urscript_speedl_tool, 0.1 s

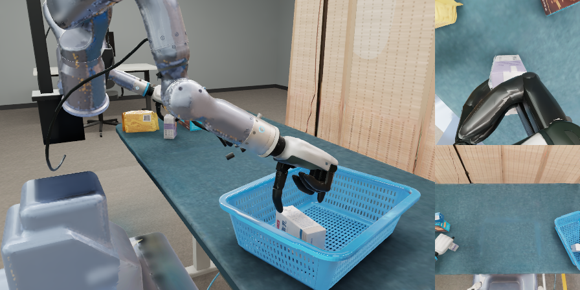R 157 315 619, -10 97 23, 92 0 40, 86, tips -25 78 133, -33 149 136, -34 78 85, -46 79 69, -62 78 62. L -193 342 1409, 0 100 0, 100 0 -7, 39, tips 20 94 116, 39 128 133, 37 79 83, 48 81 66, 63 82 57. Camera 414, 0 30 95, 100 0 0

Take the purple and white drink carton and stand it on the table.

speedl(in_tool([-0.003, 0.001, -0.002, 0.00, 0.00, 0.00]), a=5) # right
rq_move(37) # right
set_thumb([0.000, 0.000, 0.000]) # right
set_index([0.000, 0.000, 0.000]) # right
set_middle([0.000, 0.000, 0.000]) # right
set_ring([0.000, 0.000, 0.000]) # right
set_little([0.000, 0.000, 0.000]) # right
speedl(in_tool([0.003, 0.002, -0.003, 0.00, 0.00, 0.00]), a=5) # left
rq_move(255) # left
set_thumb([0.000, 0.000, 0.000]) # left
set_index([0.000, 0.000, 0.000]) # left
set_middle([0.000, 0.000, 0.000]) # left
set_ring([0.000, 0.000, 0.000]) # left
set_little([0.000, 0.000, 0.000]) # left
